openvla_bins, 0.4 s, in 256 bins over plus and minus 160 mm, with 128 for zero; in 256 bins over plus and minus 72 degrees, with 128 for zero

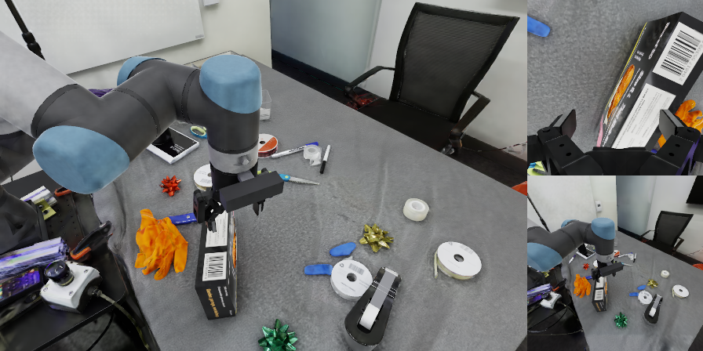R -54 82 575, -5 71 70, -89 29 -36, 85. Camera 601, -5 -74 -67

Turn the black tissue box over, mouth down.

117 131 130 125 149 141 255
